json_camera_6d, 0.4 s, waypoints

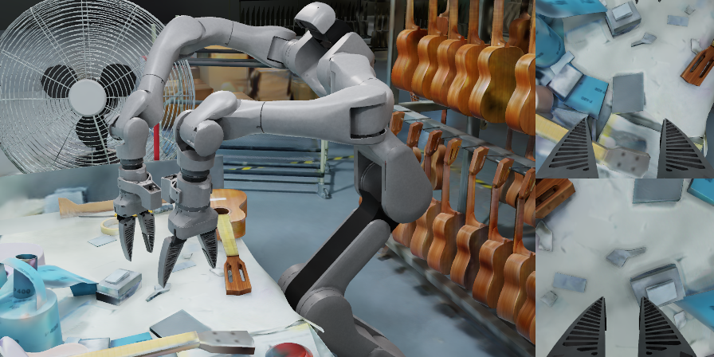R -343 193 1690, 0 94 34, -68 25 -69, 57. L -174 204 1381, -11 88 46, 76 -22 61, 118. Base. Camera 853, 0 -94 -34
{"right": {"position": [-0.343, 0.193, 1.690], "rotation": [0.733, 0.233, -0.639, -0.680, 0.249, -0.689], "gripper": 0.057}, "left": {"position": [-0.174, 0.204, 1.381], "rotation": [-0.642, -0.419, 0.643, 0.759, -0.225, 0.611], "gripper": 0.118}, "base": [0.000, 0.000, 0.000]}

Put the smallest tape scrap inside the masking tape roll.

{"right": {"position": [-0.285, 0.167, 1.771], "rotation": [0.352, 0.320, -0.880, -0.936, 0.114, -0.333], "gripper": 0.051}, "left": {"position": [-0.174, 0.204, 1.381], "rotation": [-0.642, -0.418, 0.643, 0.759, -0.226, 0.611], "gripper": 0.118}, "base": [0.000, 0.000, 0.000]}
